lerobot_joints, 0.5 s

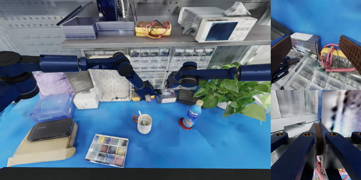R joints -7 51 -90 -122 -56 -16, 646 -231 101, 54 5 -84, -83 -8 -55, 0. L joints -6 82 -61 82 -44 -70, 490 -113 126, 26 -48 -84, 5 87 -49, 73. Torso joints 28. Base. Camera 19 0 644, 73 1 -68, 1 -100 0
{"right_j1.pos": -6.8, "right_j2.pos": 50.9, "right_j3.pos": -89.6, "right_j4.pos": -121.5, "right_j5.pos": -56.1, "right_j6.pos": -15.9, "right_grip.pos": 0, "left_j1.pos": -5.8, "left_j2.pos": 81.6, "left_j3.pos": -61.2, "left_j4.pos": 82.2, "left_j5.pos": -44.4, "left_j6.pos": -69.6, "left_grip.pos": 97, "t1.pos": 28.2, "forward.pos": 0.0, "left.pos": 0.0, "turn_left.pos": 0.0}

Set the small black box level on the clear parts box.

{"right_j1.pos": -9.4, "right_j2.pos": 57.3, "right_j3.pos": -79.2, "right_j4.pos": -121.6, "right_j5.pos": -52.5, "right_j6.pos": -18.9, "right_grip.pos": 0, "left_j1.pos": -5.8, "left_j2.pos": 81.6, "left_j3.pos": -61.1, "left_j4.pos": 82.2, "left_j5.pos": -44.4, "left_j6.pos": -69.6, "left_grip.pos": 100, "t1.pos": 28.2, "forward.pos": 0.0, "left.pos": 0.0, "turn_left.pos": 0.0}
